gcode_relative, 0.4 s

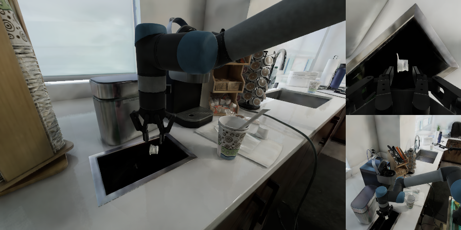R 614 318 60, 0 0 -100, -64 -77 0, 37. Camera 279 493 305, 74 -54 -40, -58 -81 3

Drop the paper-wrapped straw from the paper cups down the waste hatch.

G91 G1 X0.0 Y0.6 Z-0.2 A0.0 B-0.3 C0.0 S45.0
